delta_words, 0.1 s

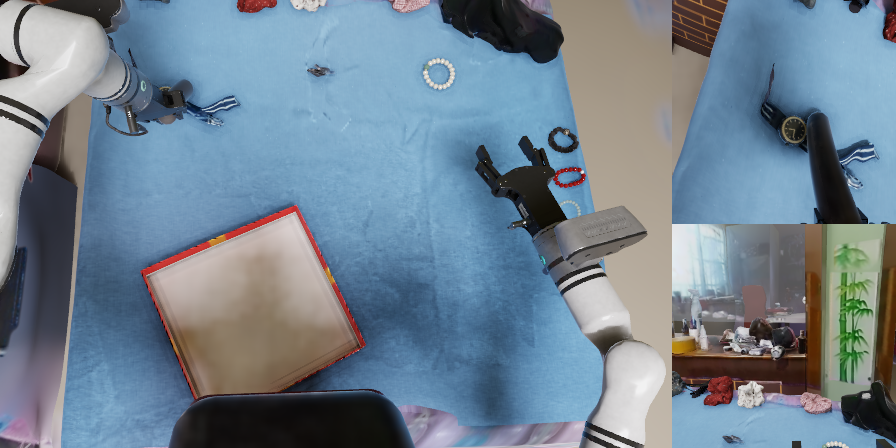R 327 629 292, -26 26 93, 96 0 27, 64. L -167 737 374, 15 95 27, 95 -21 23, 25. Camera 851, 13 96 27, 99 -13 0

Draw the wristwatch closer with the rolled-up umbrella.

R left 2 up 1 tipaway 0 L left 14 up 7 near 24 tipnear 4 cw 8 tipleft 4 close 25
